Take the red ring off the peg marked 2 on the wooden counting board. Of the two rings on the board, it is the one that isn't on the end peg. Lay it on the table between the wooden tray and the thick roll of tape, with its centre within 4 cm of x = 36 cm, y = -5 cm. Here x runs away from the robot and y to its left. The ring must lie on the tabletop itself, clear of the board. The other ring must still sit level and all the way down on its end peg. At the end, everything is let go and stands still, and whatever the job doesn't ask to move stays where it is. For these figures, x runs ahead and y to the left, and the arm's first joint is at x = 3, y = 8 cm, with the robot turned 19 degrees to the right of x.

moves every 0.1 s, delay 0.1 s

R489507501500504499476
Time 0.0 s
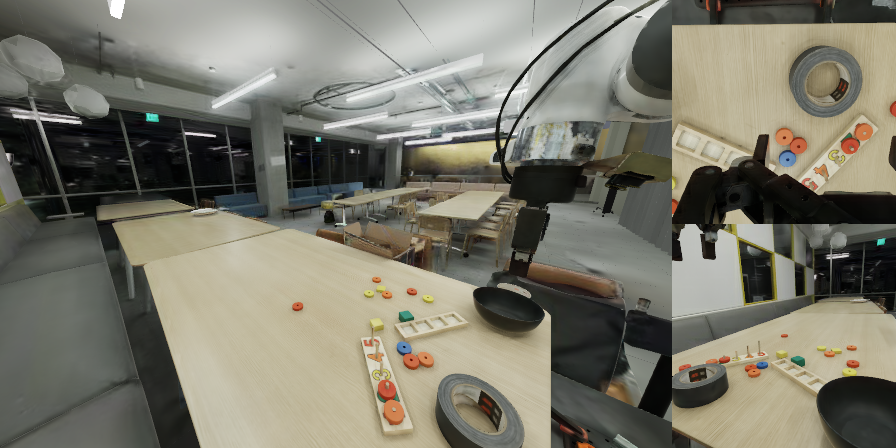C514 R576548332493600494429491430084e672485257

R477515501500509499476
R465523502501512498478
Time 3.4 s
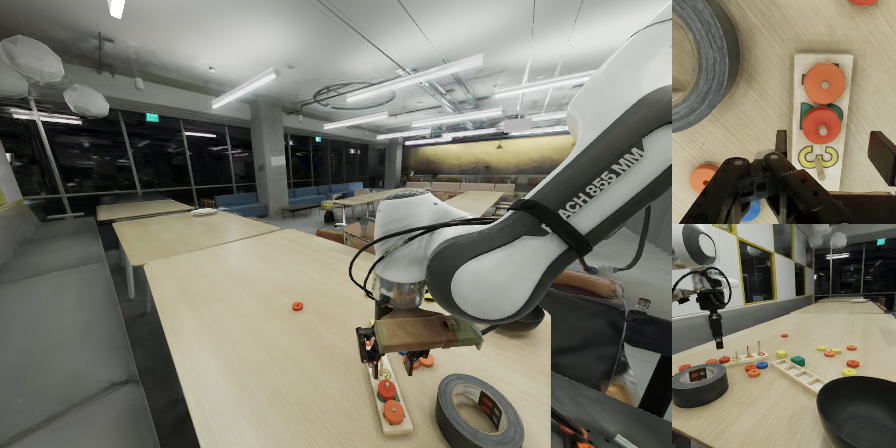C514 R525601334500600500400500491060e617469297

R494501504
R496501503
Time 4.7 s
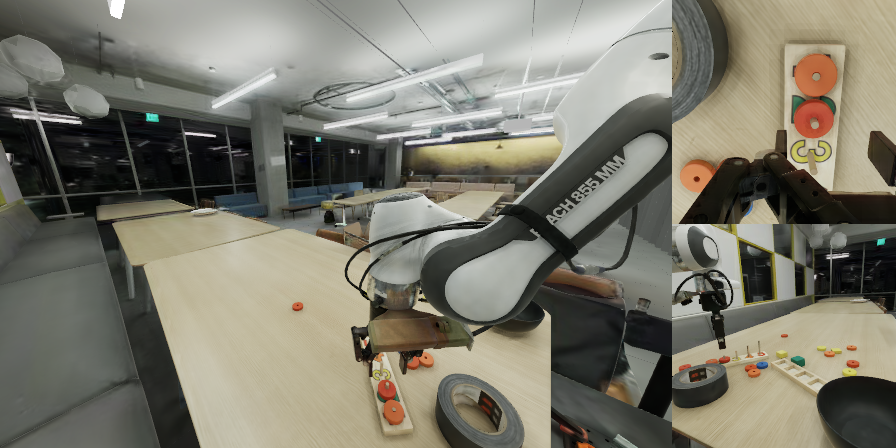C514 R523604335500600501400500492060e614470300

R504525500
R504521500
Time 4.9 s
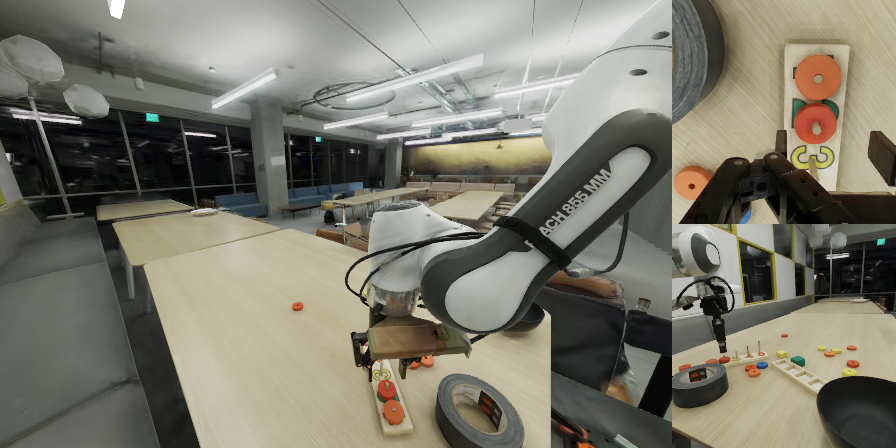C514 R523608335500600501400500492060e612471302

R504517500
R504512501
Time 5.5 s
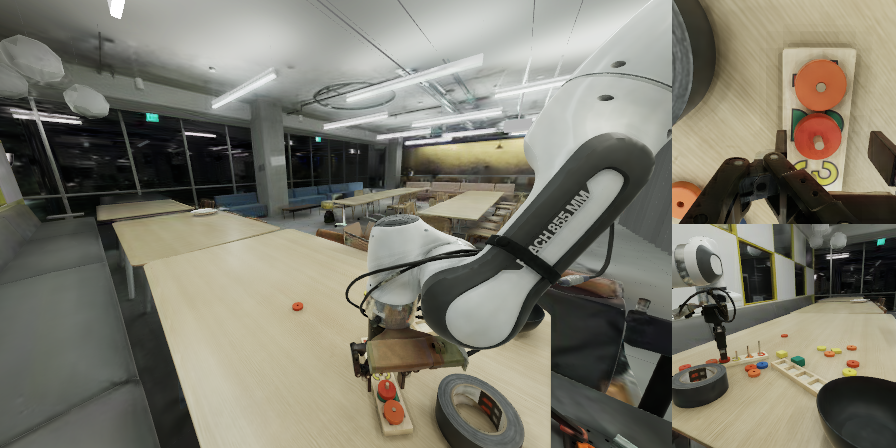C514 R523612335500600500400500492060e610472306

R505509501
R505507501
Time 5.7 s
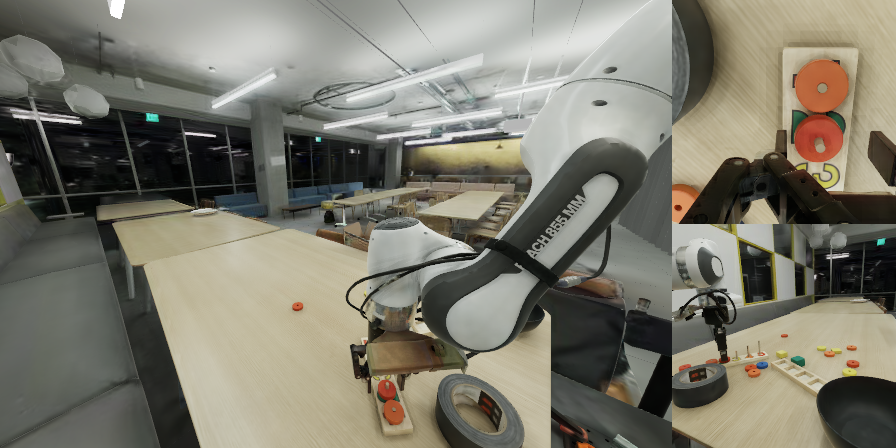C514 R523613335500600500400500492060e609473307

R505504501
R505503501
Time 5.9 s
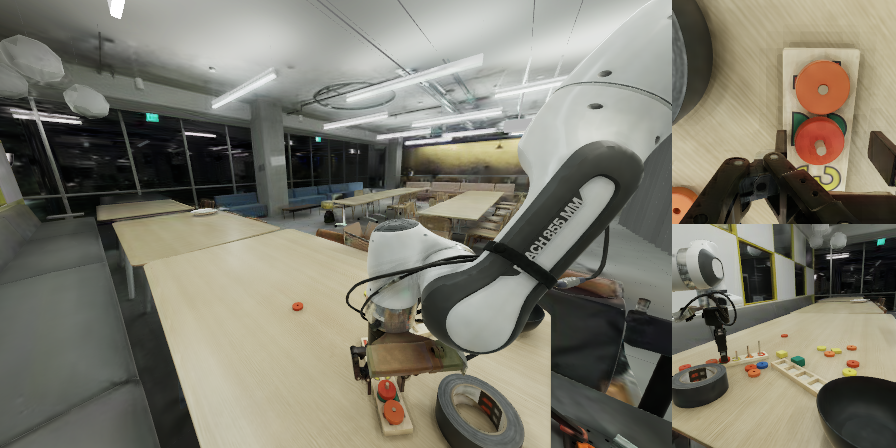C514 R523614335500600500400500492060e609473307

R505503501
R505503501
R505503501
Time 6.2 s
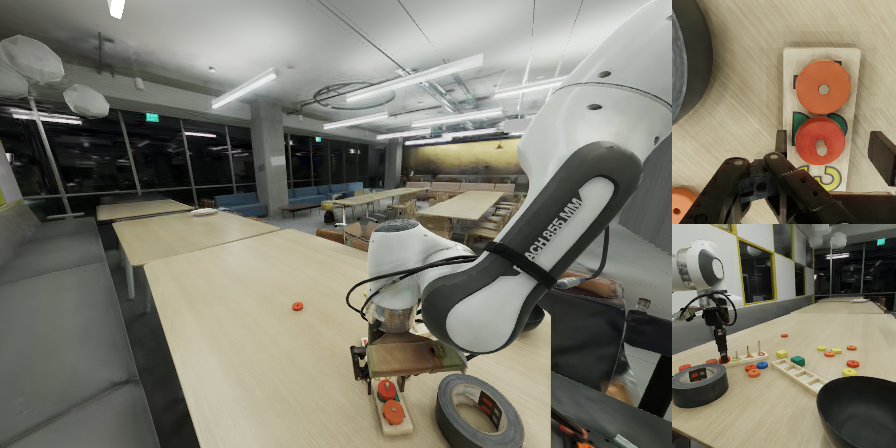C514 R523614336500600500400500492060e609473307

R504502500
R502501499
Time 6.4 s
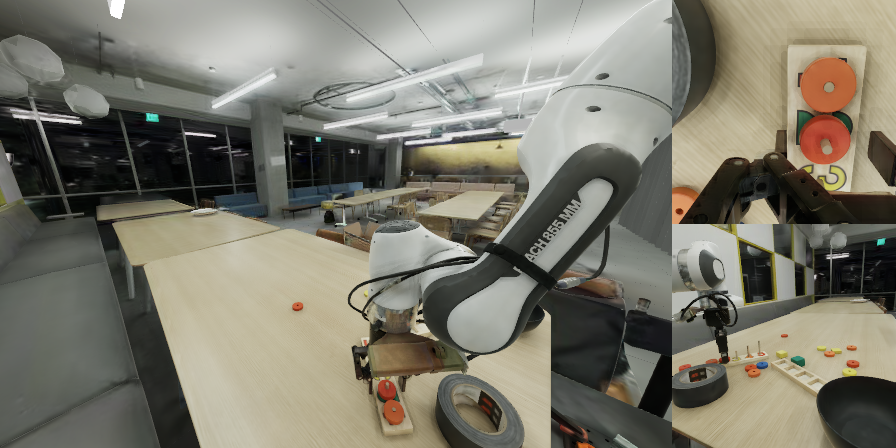C514 R524615336500600500400500492060e609473307

hold
hold
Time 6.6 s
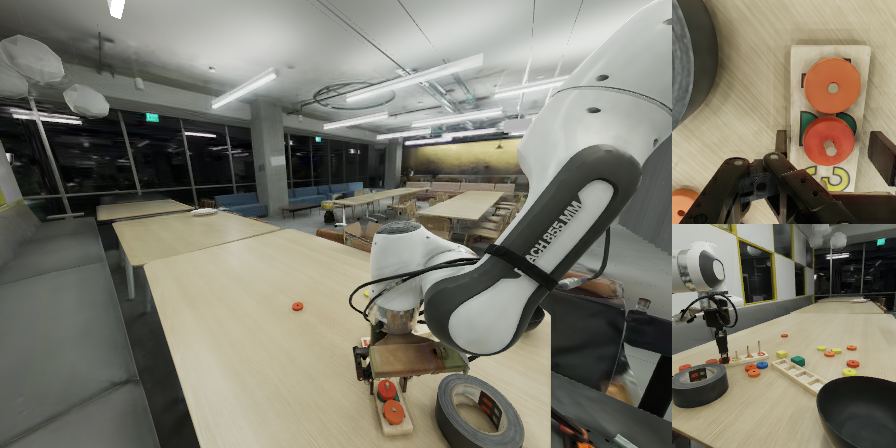C514 R524615336500600500400500492060e609473307

hold
hold
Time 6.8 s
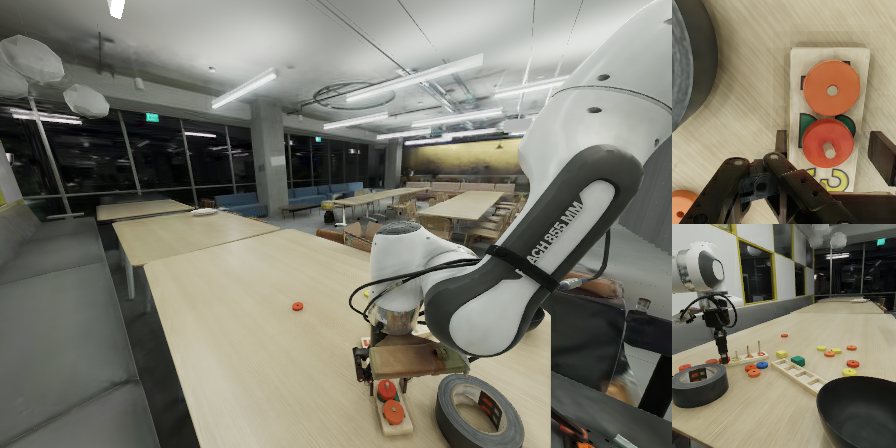C514 R524615335500600500400500492060e609473307

hold
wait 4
R500498500500500500460
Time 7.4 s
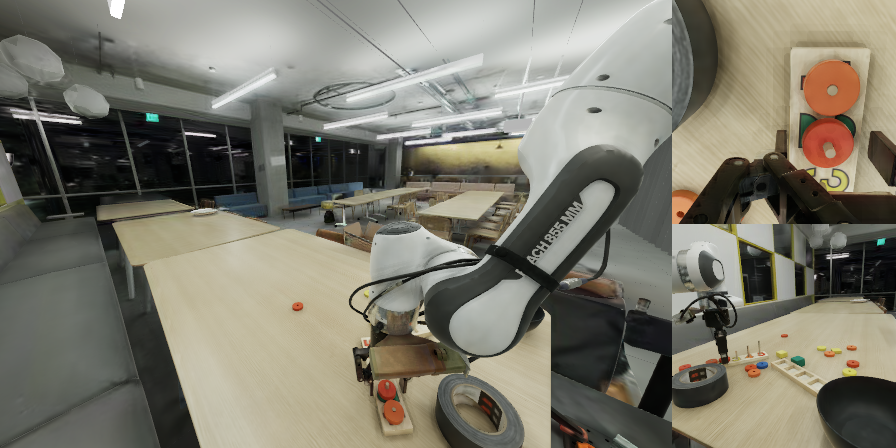C514 R524615336500600500400500492060e609473307

R500498500500500500460
R500499500500500500460
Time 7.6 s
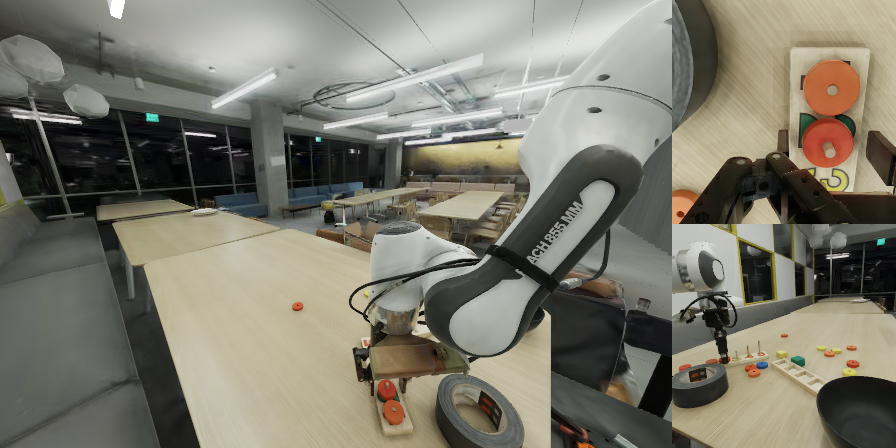C514 R524615336500600500400500492047e609473307

R500499500500500500460
R501499500499500500463
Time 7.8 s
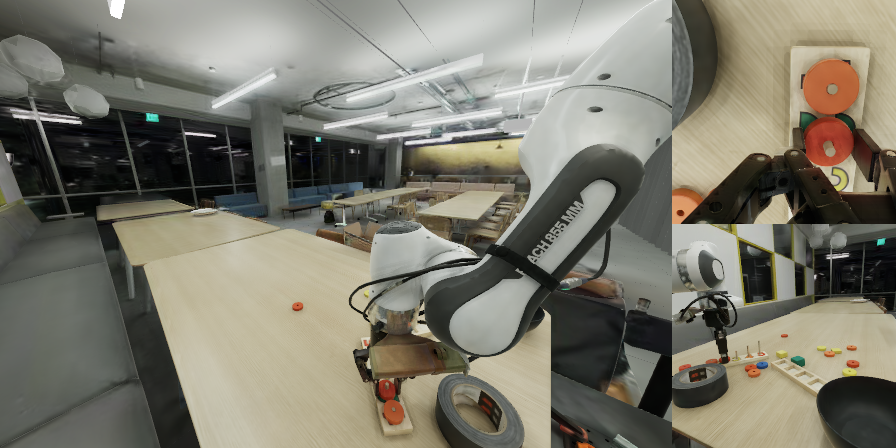C514 R524615336500600500400500492036e609473307

R501500499499500499464
R501500499499500499464
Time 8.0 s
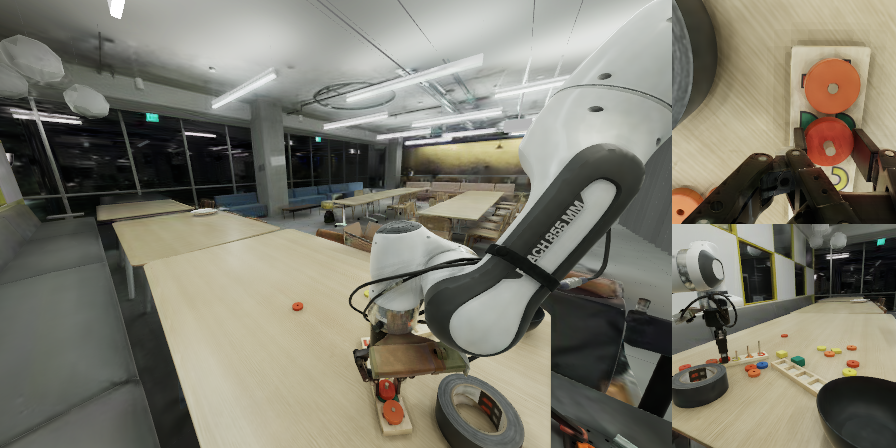C514 R524615336500600501400500492036e609473307

R501500499499500499464
hold
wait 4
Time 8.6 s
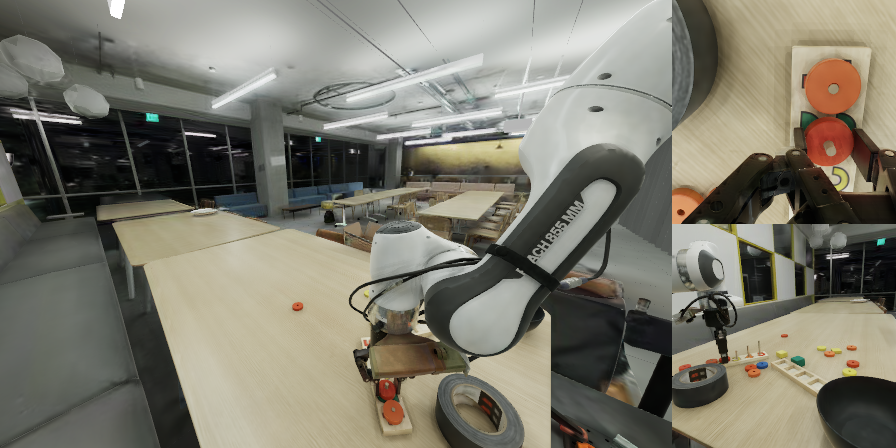C514 R524615336500600500400500492036e609473307

hold
hold
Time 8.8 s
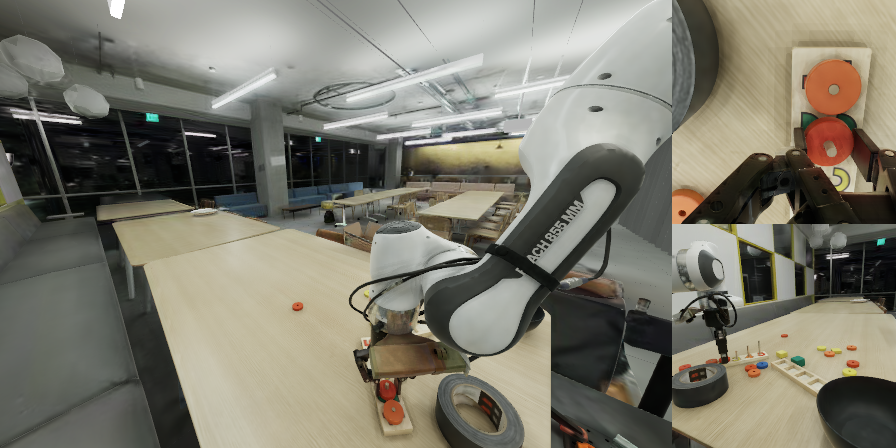C514 R524615336500600500400500492036e609473307

hold
hold
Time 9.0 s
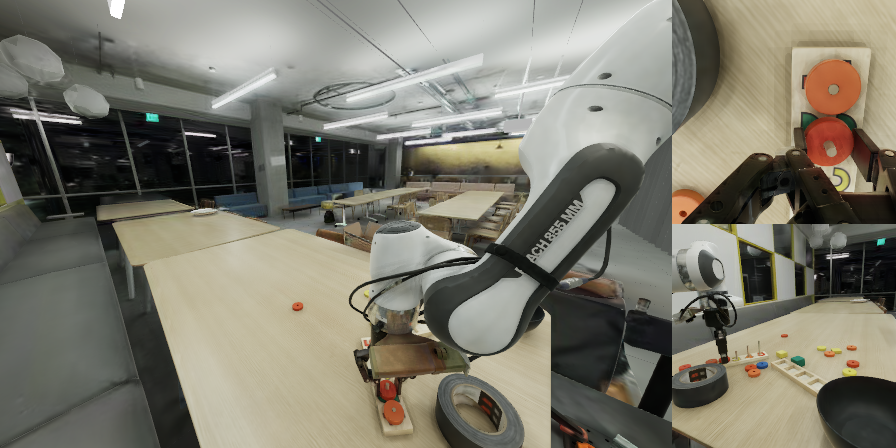C514 R525615336501600500400501492036e609473307

hold
hold
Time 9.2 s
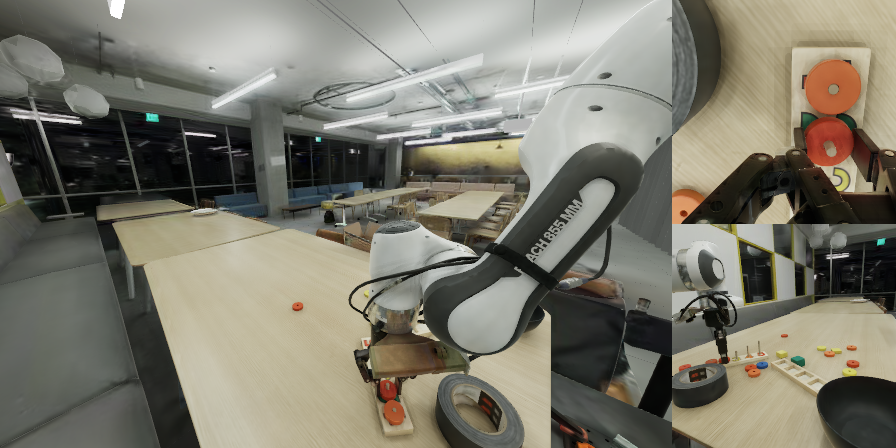C514 R525615335501600500400501492036e609473307

R499497500
R500494499
R500490499
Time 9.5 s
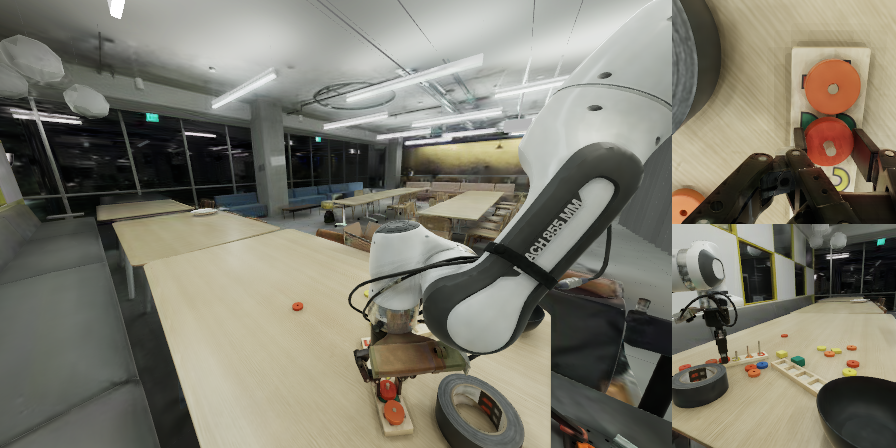C514 R525614335501600499400501492036e609473307

R500487500
R500484500
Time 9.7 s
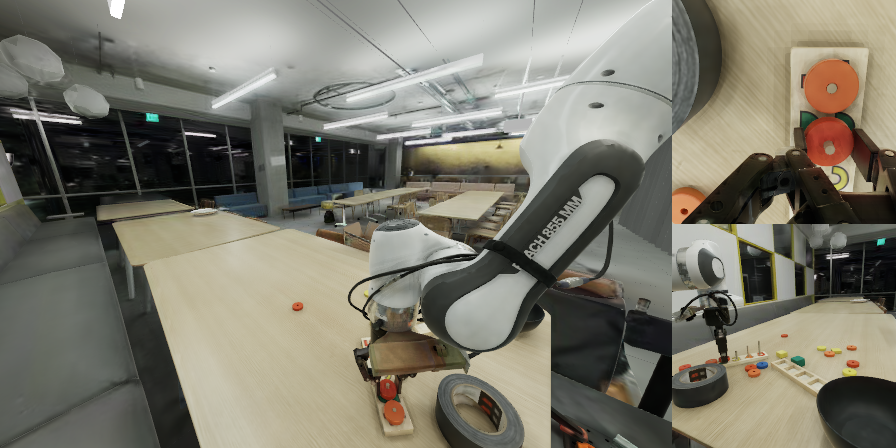C514 R524613335501600499400501492036e610472306

R501483500
R501482500
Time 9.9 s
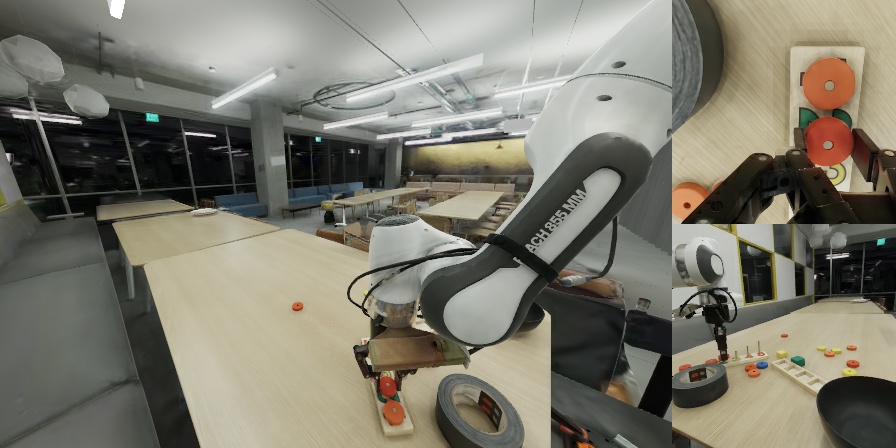C514 R524611335501600499400501492036e611472305

R501482500
R501479500
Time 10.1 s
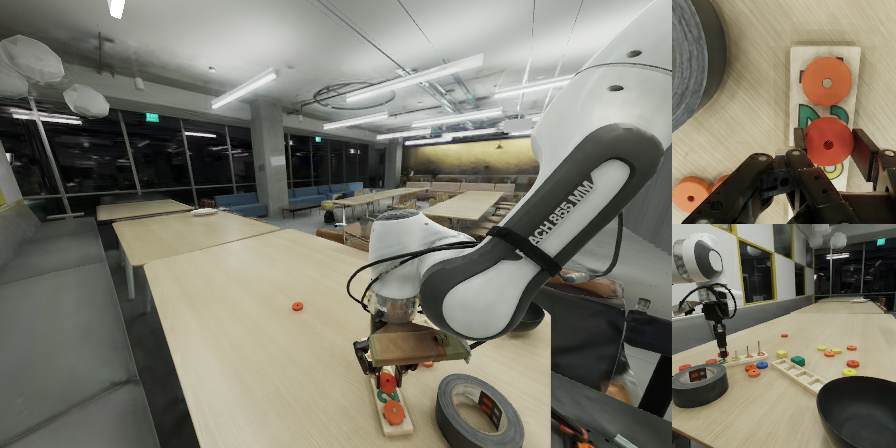C514 R524608335501600499400501492036e612471303

R501477500
R506473502
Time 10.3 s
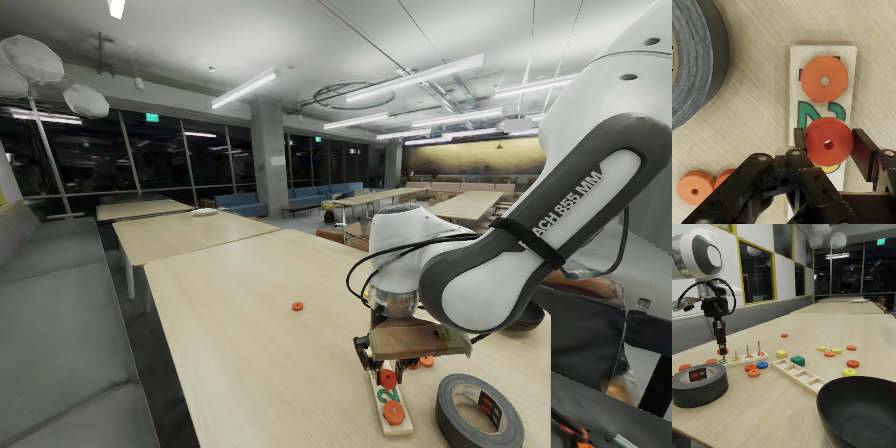C514 R524606335501600499400501492036e614471301

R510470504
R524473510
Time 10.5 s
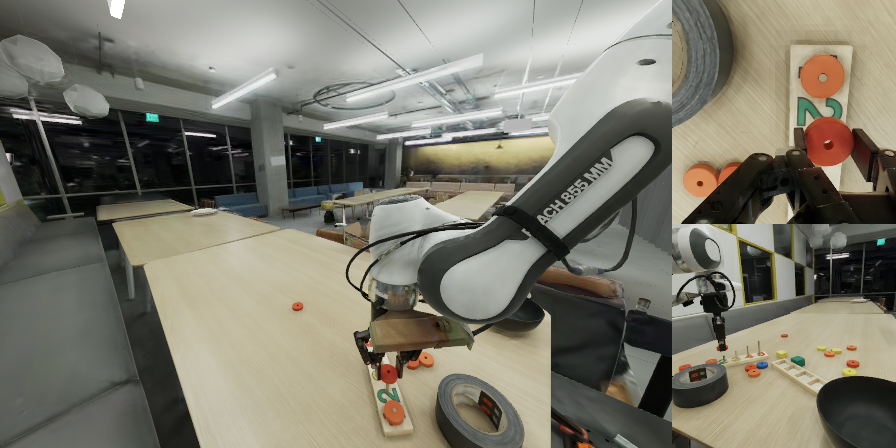C514 R525602335501600498400501492036e616470299

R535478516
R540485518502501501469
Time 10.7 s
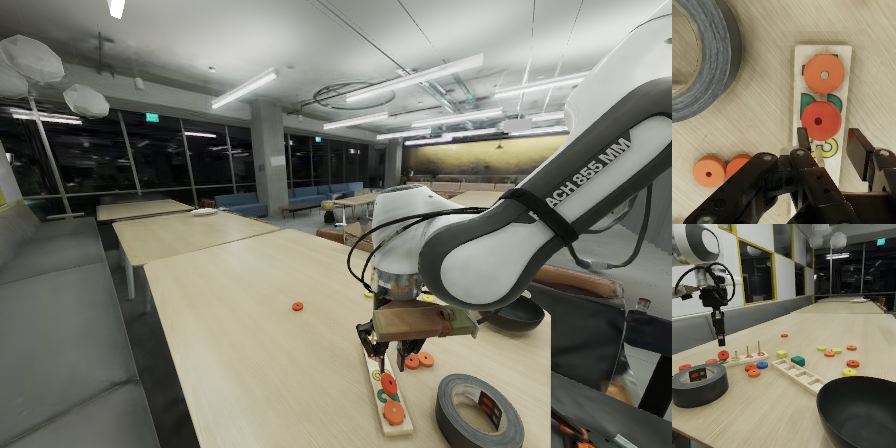C514 R527598336501600498400501491023e619469295

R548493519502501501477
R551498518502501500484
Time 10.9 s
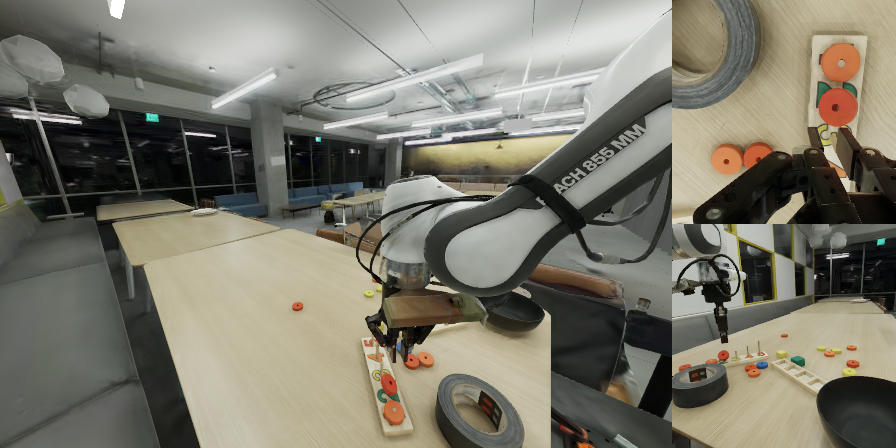C514 R533596339500600498400500491009e622468292

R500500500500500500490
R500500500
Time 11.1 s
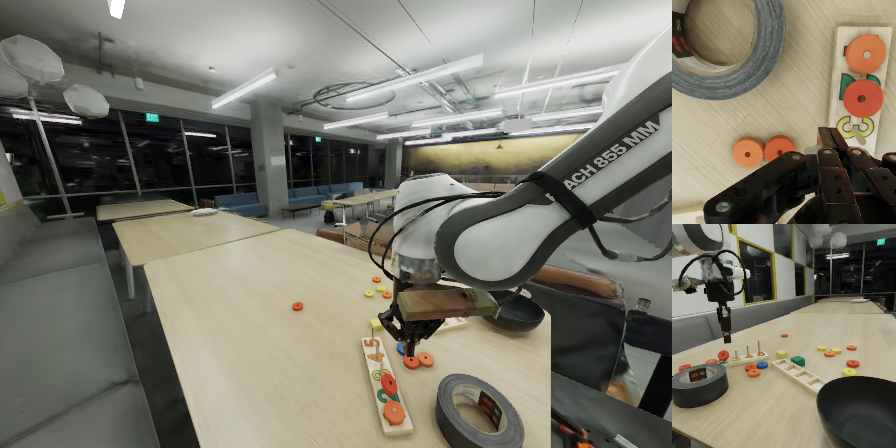C514 R538595341501600498400500491000e624468290

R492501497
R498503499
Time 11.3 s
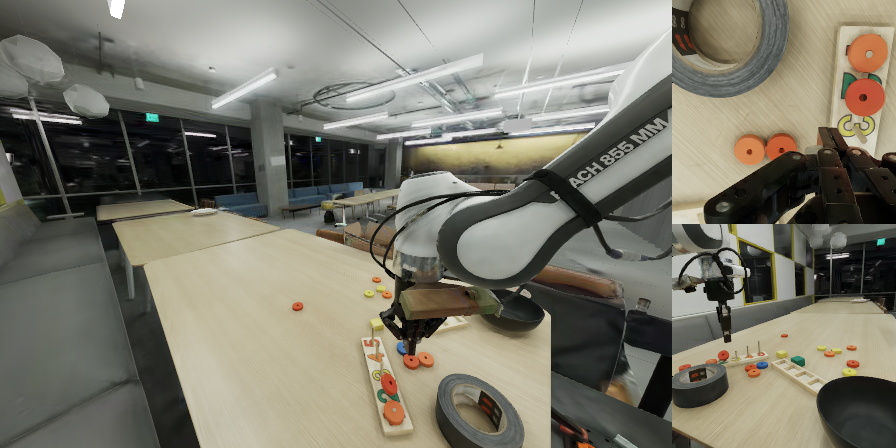C514 R536595340500600499400500490000e625468290

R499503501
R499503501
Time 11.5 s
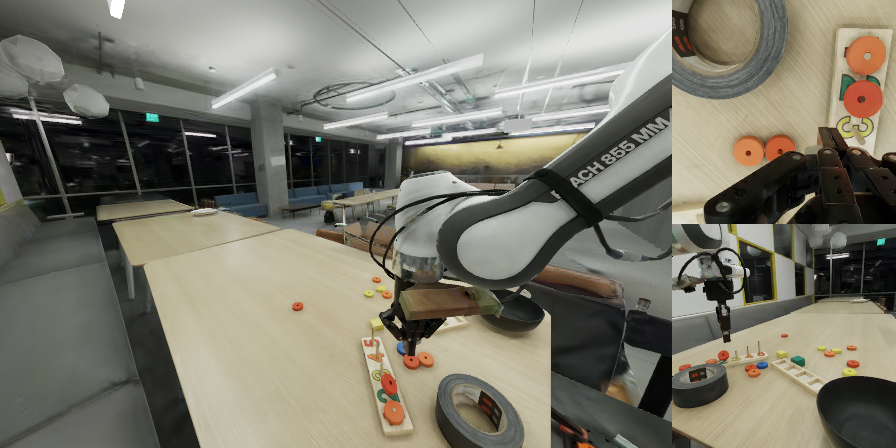C514 R536595340500600498400500490000e625468290

R497504501500495500540
R495504500500489500540
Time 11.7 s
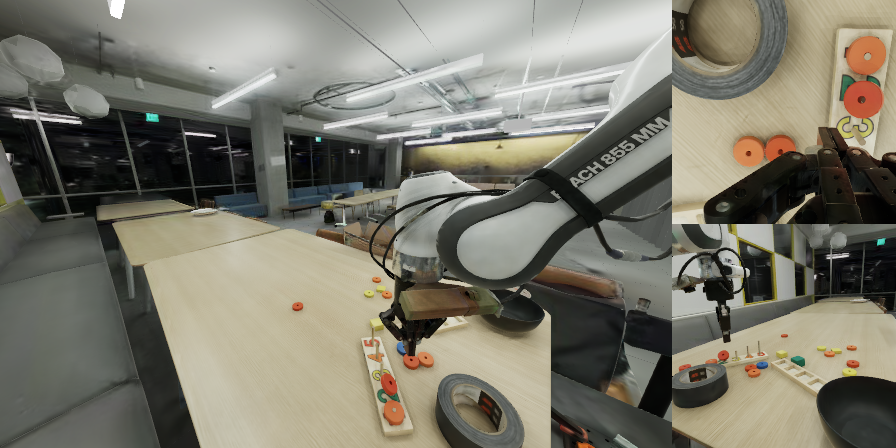C514 R536595340500600498401500490002e625468290

R492505498500483500540
R489505498500479500540
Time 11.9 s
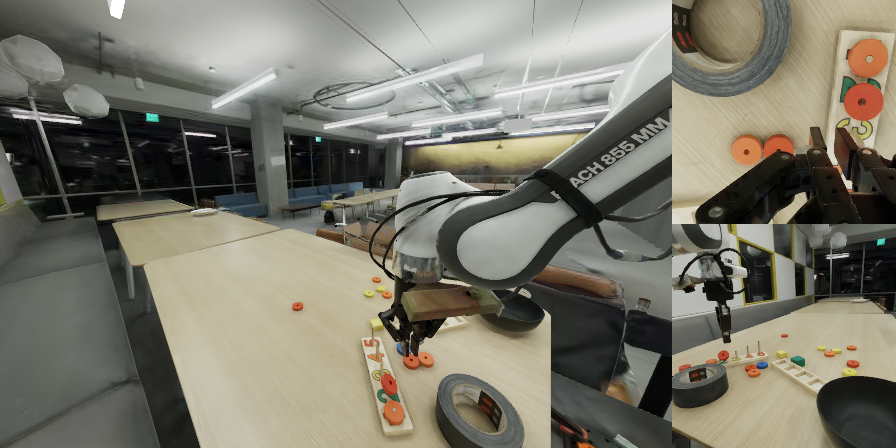C514 R536595340500600498402500482021e625468290

R487505498500476500533
R485506498500474500523
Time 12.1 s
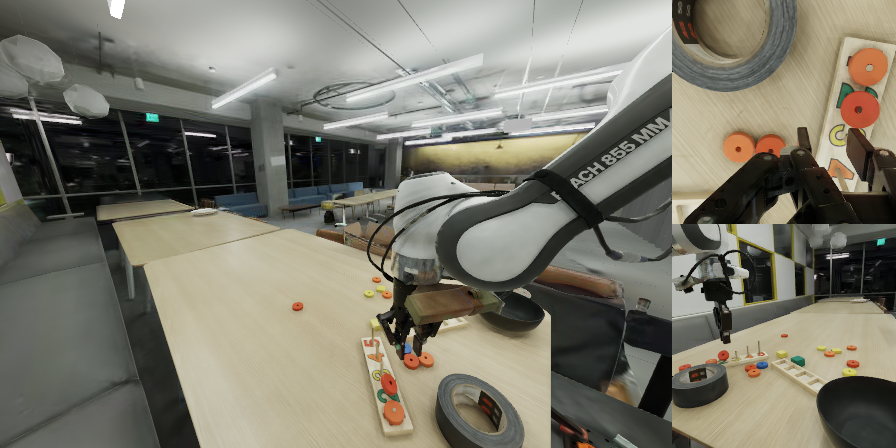C514 R535595339501600498404500471040e624468291

R485507499501473500514
R485508500501473500505
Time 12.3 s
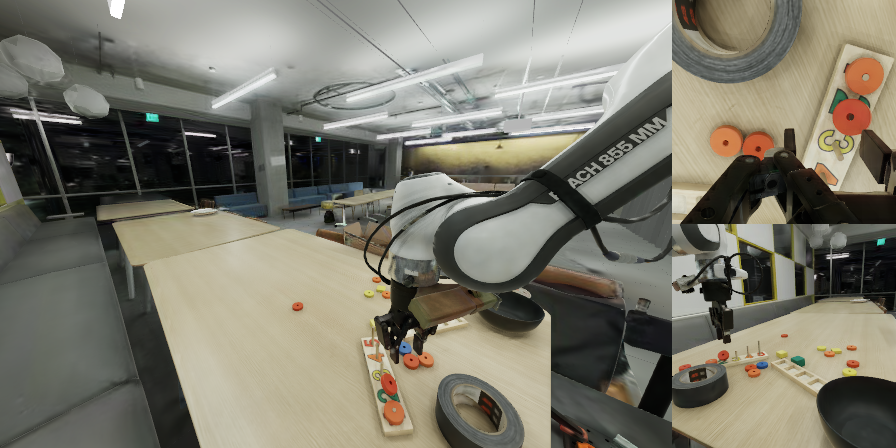C514 R533596337500600497409499459054e623468291

R485509501502472500500
R485509502502472501500
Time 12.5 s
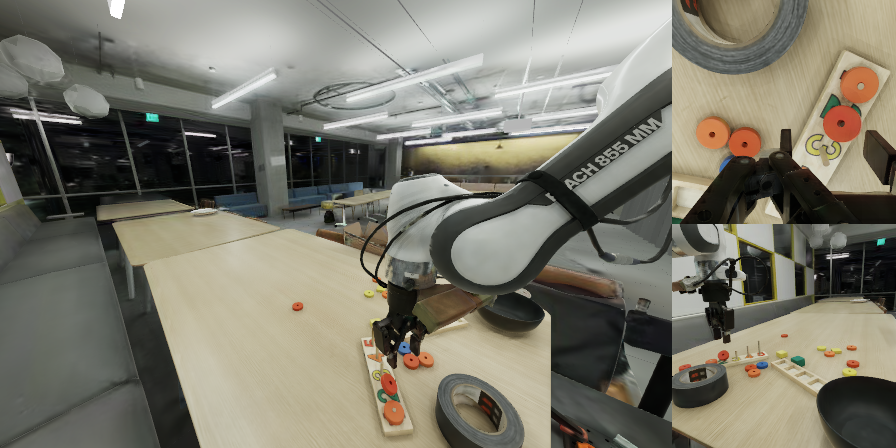C514 R531596336501600497415499447054e622468293

R485510503502472501500
R485511503502472501500
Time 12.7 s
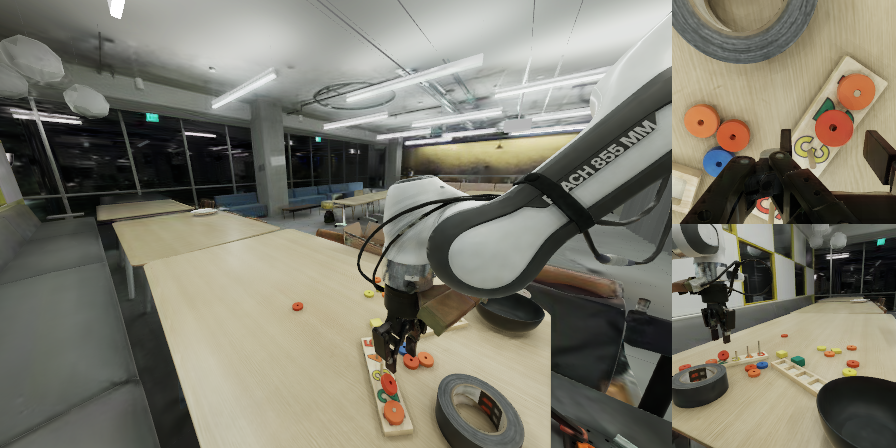C514 R530597335501600497423499436054e621468294

R486512505503473501500
R486513505503475502500
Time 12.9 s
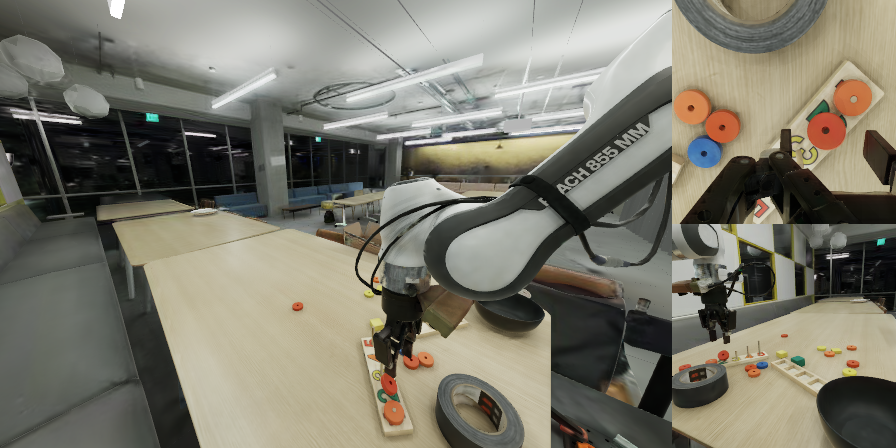C514 R529598334502600496433499426054e620469295

R487512506503479502500
R489512507503480502500
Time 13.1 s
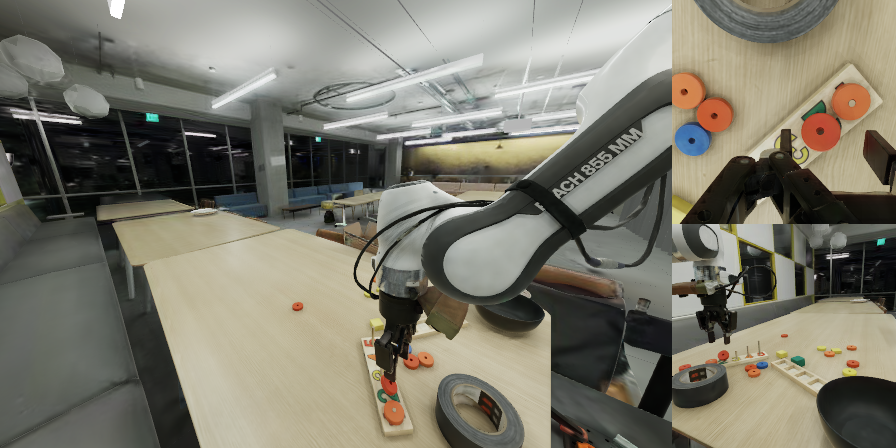C514 R528599334502600497441498419054e619469296

R490512507503479502500
R491512508503479502500
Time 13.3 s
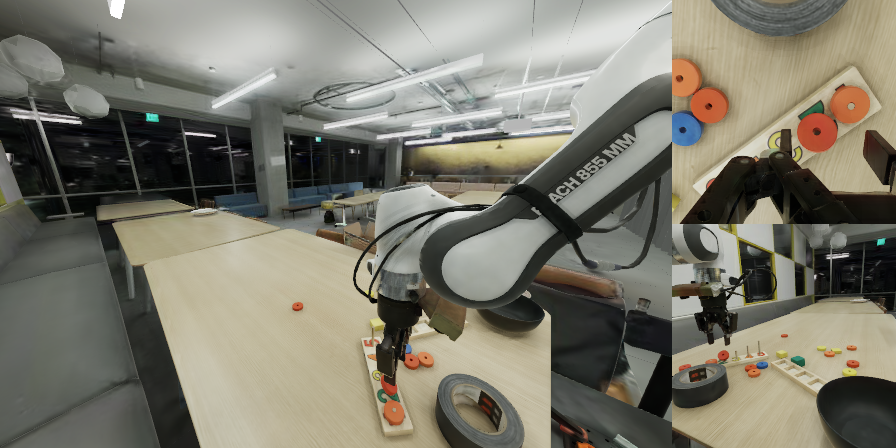C514 R527600334502600497449498414054e618469297

R492511508503479502500
R492509508503485502500
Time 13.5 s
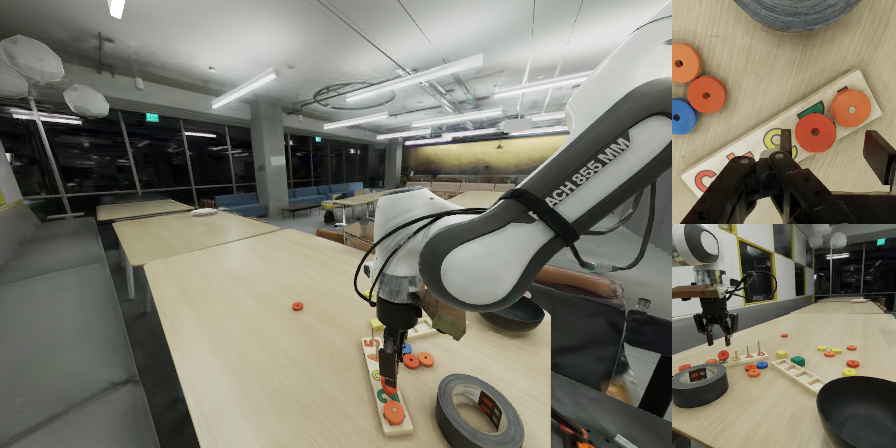C514 R527601334502600497458498409054e617469297

R493507508503491502500
R493505508503495502500
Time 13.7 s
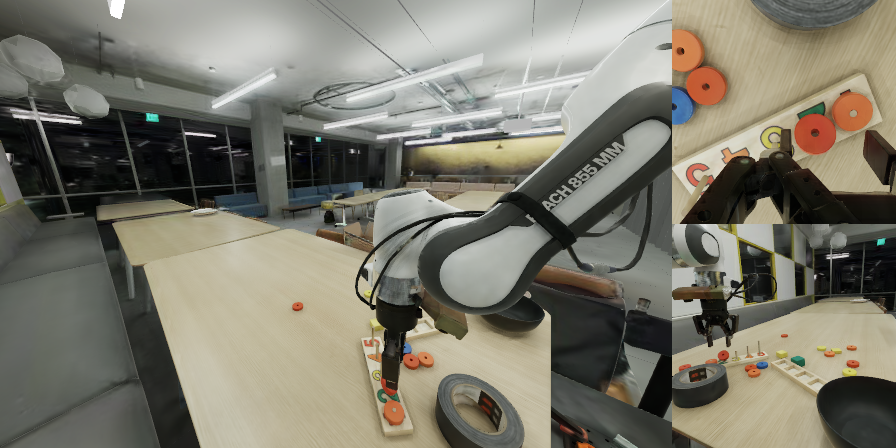C514 R527602334502600497463498407054e617469298

R493504508503497502500
R493504508503498502500
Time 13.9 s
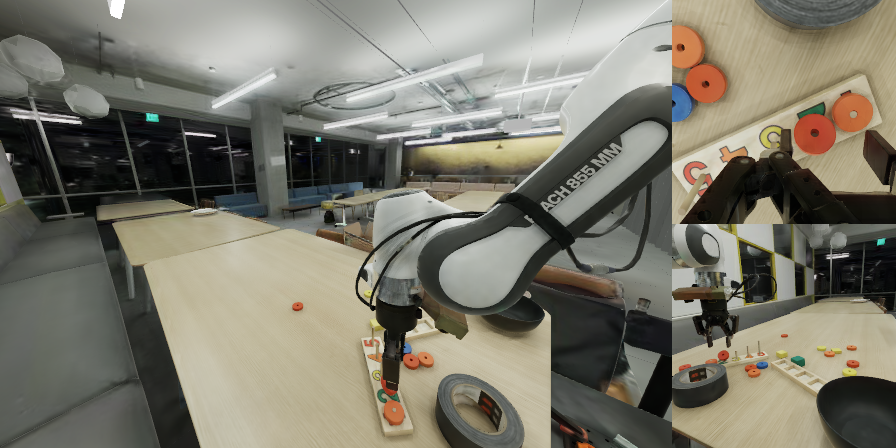C514 R527602334502600497464498407054e617470298

R493504508503498502500
R495504507503499502500
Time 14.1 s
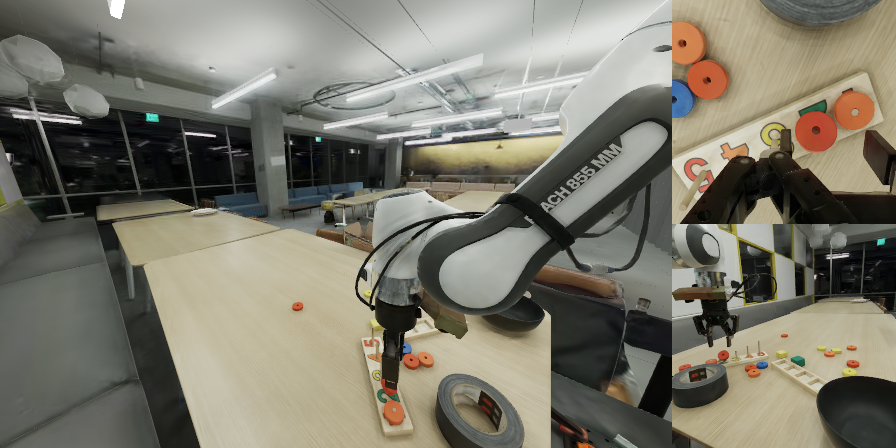C514 R526602335501600498466499406054e616470298

R496504504
R498502502
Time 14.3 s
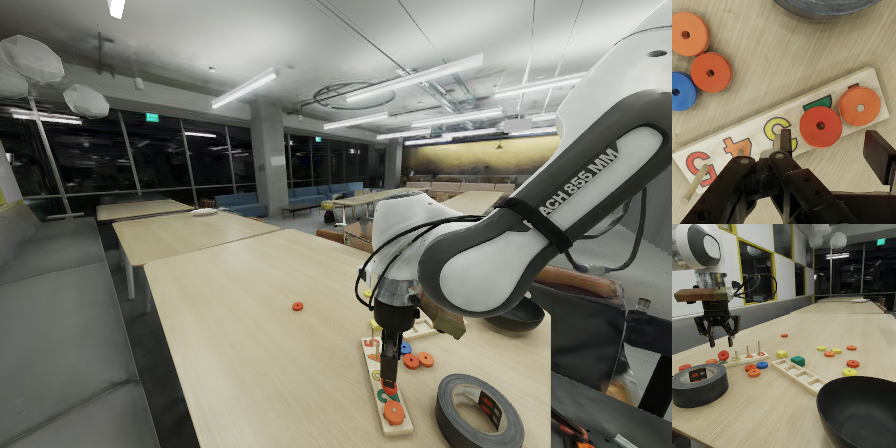C514 R525603336500600499467499406054e616470299

hold
hold
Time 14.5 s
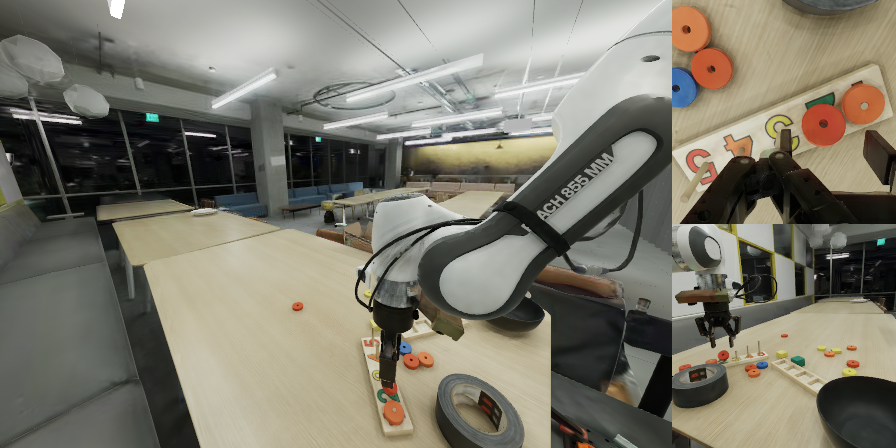C514 R525603336500600499467499406054e615470299

hold
hold
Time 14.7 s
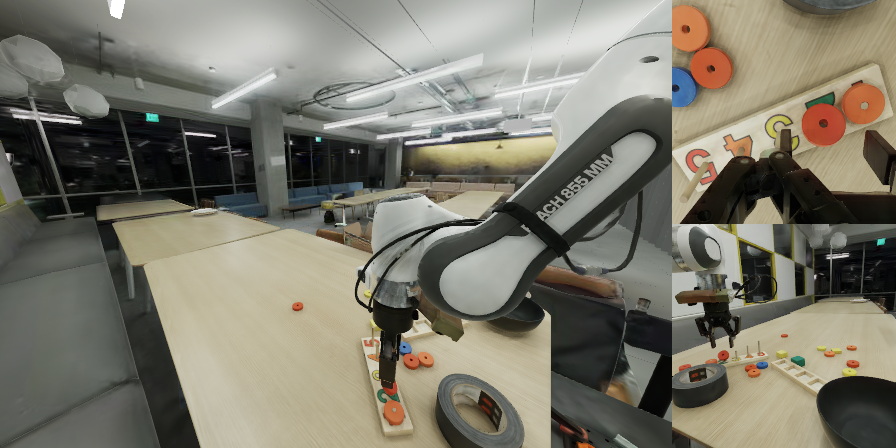C514 R525603336500600499467500406054e615470299

hold
hold
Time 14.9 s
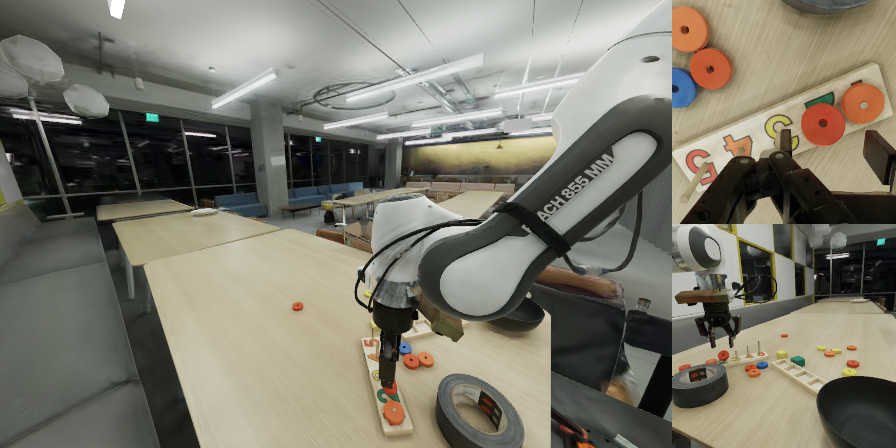C514 R525603336500600499466500406054e615470299

hold
hold
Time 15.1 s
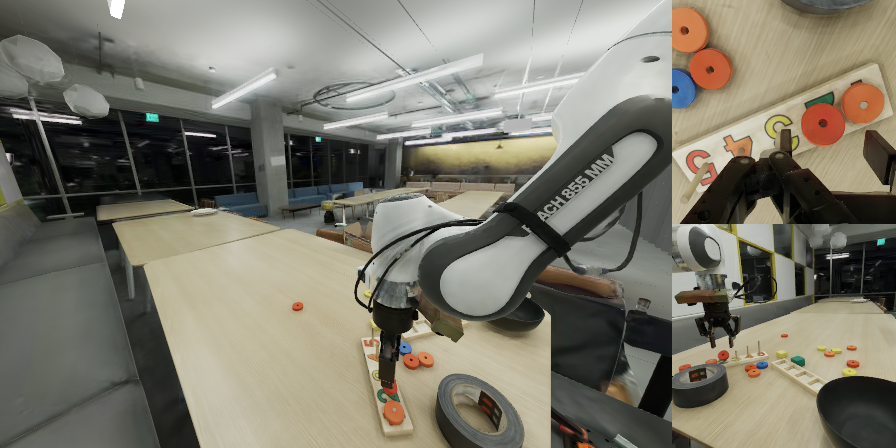C514 R525603336500600500466500406054e615470299

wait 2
R502505499
R503511498
R503513497
R503517497
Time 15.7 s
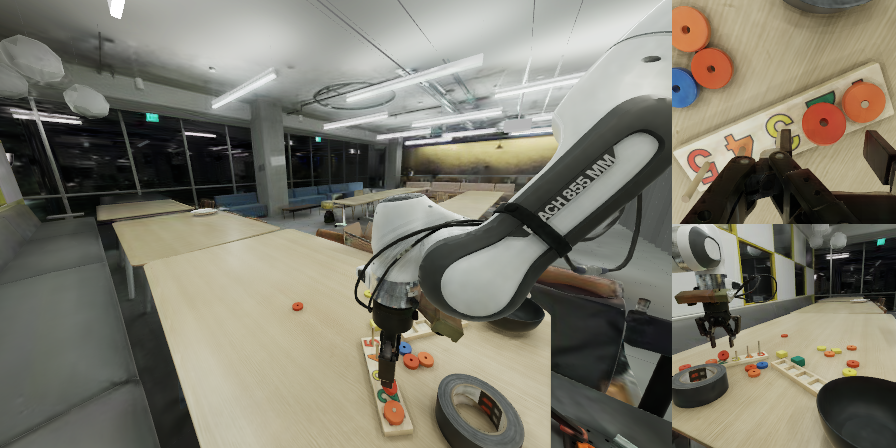C514 R525604336500600500466500406054e615470300

R503518496
R502518497
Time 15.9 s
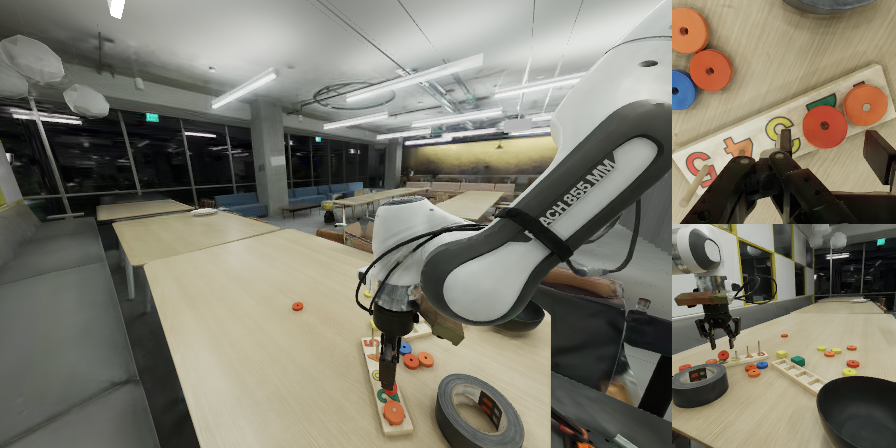C514 R525605336500600500466500406054e615470300

R502516497
R502516497
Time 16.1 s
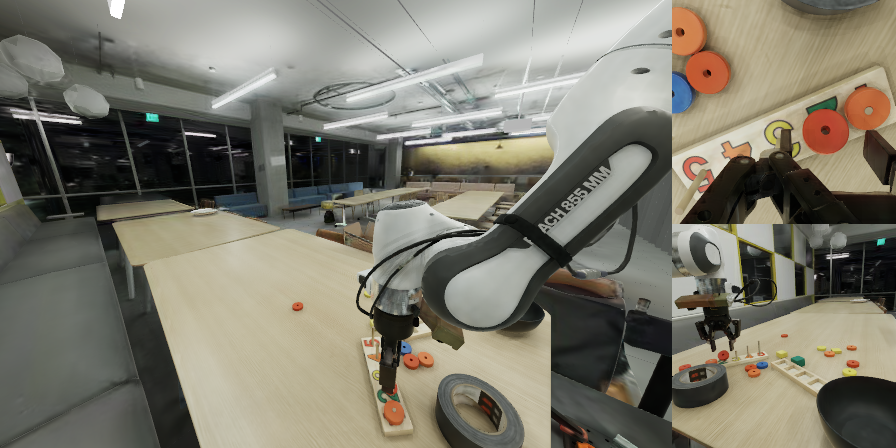C514 R525607335500600500466500406054e614471301

R502516498
R502515498
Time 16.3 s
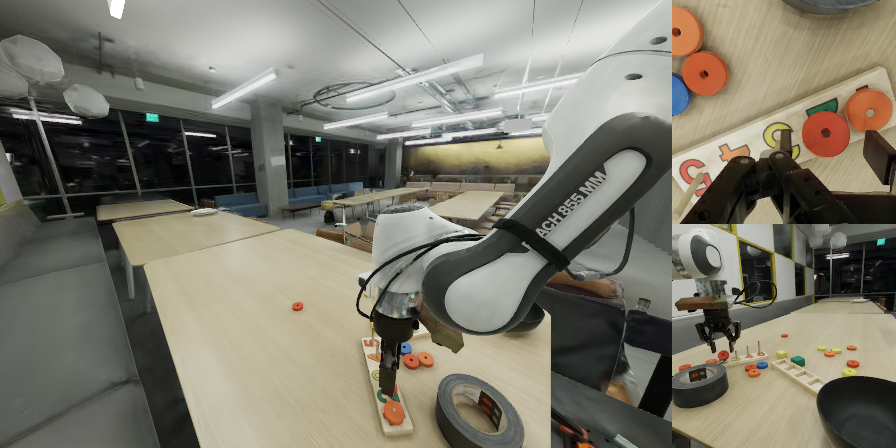C514 R525608335500600500466500406054e613471302

R502512498
R502509499
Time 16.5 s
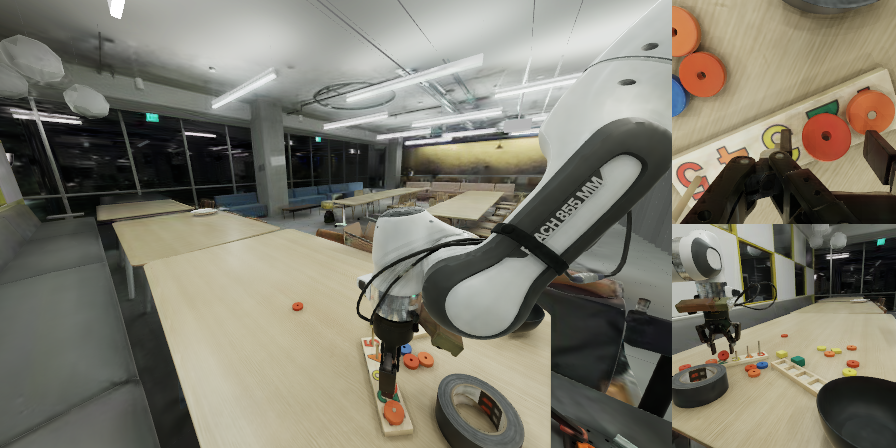C514 R525609335500600500466500406054e612471302

R502507499
R503506499
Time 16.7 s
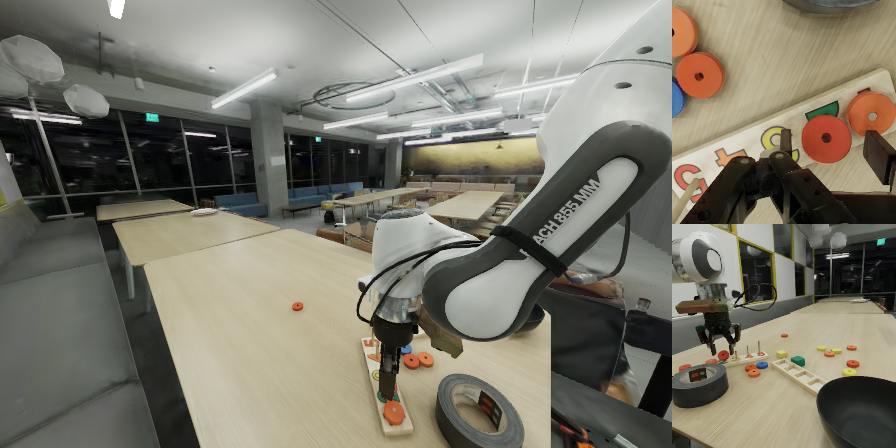C514 R525609335500600500466500406054e612471303

R503506499
R502506499
